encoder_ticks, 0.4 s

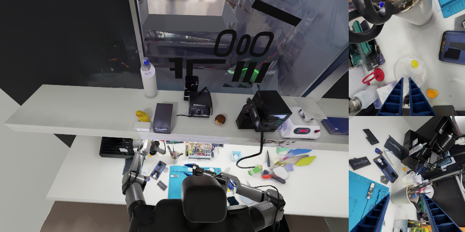R joints -26 -67 51 -131 -36 17 -130, 338 -13 226, 43 80 -42, 66 4 75, 59. L joints -55 31 -14 -50 -123 -75 21, 550 204 116, 26 -37 -89, -85 35 -39, 9. Camera -42 78 1303, 64 -1 -77, -1 -100 1
1754,1281,2628,561,1636,2242,563,59,1425,2403,1892,1478,651,1191,2284,9

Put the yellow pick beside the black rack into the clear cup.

1754,1281,2628,561,1636,2242,563,60,1488,2429,1871,1407,739,1300,2259,8
